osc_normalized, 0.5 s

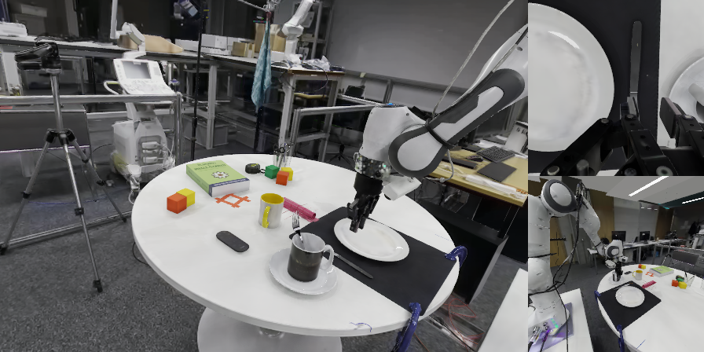R 512 121 130, 1 -2 -100, 0 100 -2, 28. Camera 172 851 560, 66 -65 -38, -66 -74 11

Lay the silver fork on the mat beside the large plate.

[0.302, 0.524, 0.183, -0.015, -0.403, -0.058, -0.24]
